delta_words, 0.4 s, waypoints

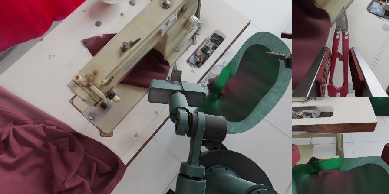R 428 604 345, -59 63 51, 67 3 74, 86. L 93 657 243, 6 77 64, 100 0 -10, 18. Camera 687, 0 96 27, 100 0 0

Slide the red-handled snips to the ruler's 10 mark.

R left 2 up 1 near 1 L left 2 up 9 near 3 tipaway 0 close 14
